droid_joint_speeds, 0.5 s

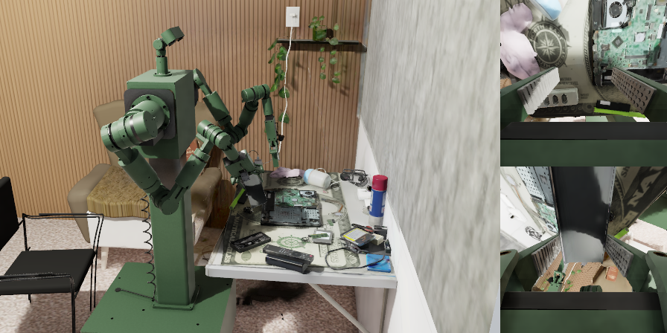R joints 111 -117 57 112 14 -105 -59, 345 -13 158, 23 66 -71, -91 -10 -40, 67. L joints -120 -90 132 -119 -19 133 -53, 428 293 136, 17 -1 -98, 0 -100 1, 81. Camera 516 -1776 874, -10 93 -34, 99 10 0

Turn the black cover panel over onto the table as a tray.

[0.51, -0.16, -0.20, -0.76, -0.15, -0.64, 0.69, 0.27, 0.00, 0.00, 0.01, 0.00, 0.00, 0.00, 0.00, 0.02]
